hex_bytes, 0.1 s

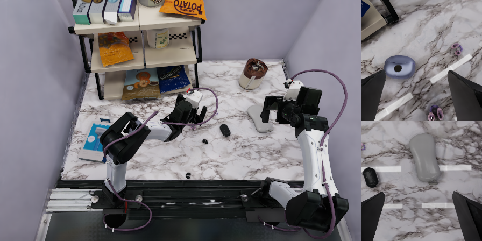R 392 755 477, -3 66 75, 100 1 4, 104. L 72 883 580, 46 34 82, 87 1 -50, 91. Camera 959, 1 86 50, 100 -1 0

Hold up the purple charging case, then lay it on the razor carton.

80080080080080080000080A7BA82E7EE7D98021FB
